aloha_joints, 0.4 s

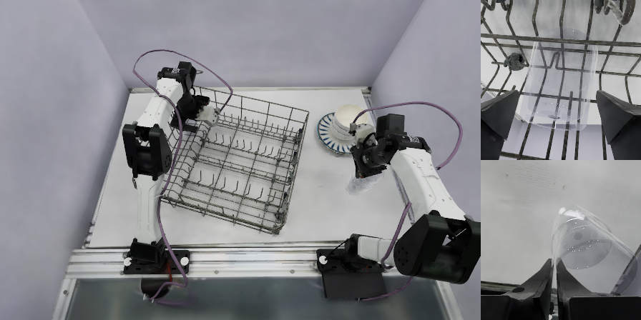R joints -10 74 58 -54 -5 -24, 252 -348 133, 35 2 -94, 25 -97 7, 6. L joints -10 136 132 -77 4 98, 500 245 114, 14 -9 -99, -94 30 -17, 87. Camera -111 43 856, 50 0 -87, -1 -100 0
[-0.168, 2.365, 2.303, -1.346, 0.063, 1.706, 0.99, -0.176, 1.288, 1.017, -0.941, -0.087, -0.421, 0.07]

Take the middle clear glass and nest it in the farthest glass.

[-0.168, 2.365, 2.303, -1.346, 0.063, 1.706, 1.00, -0.177, 1.290, 1.017, -0.931, -0.083, -0.414, 0.00]
